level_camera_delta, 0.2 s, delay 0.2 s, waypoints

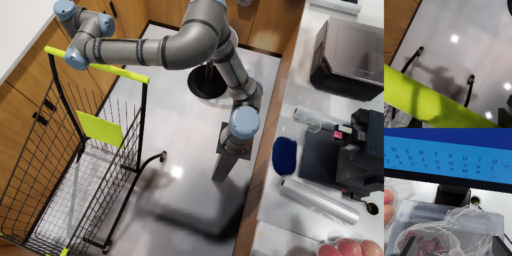R 413 637 -395, 47 88 -11, -22 0 -98, 87. L -432 880 687, -1 100 0, 98 0 18, 88. Camera 1048, 0 92 40, 100 0 0

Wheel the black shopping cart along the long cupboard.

L498505533500498499500
